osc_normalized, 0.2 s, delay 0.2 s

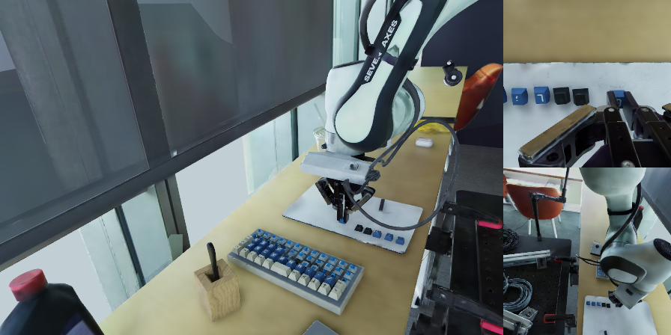R 556 -46 31, 0 0 -100, 100 -2 0, 13. Camera 352 557 450, 56 -72 -41, -81 -57 -9

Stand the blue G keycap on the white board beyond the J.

[-0.003, 0.000, -0.002, 0.000, 0.000, 0.000, 0.99]
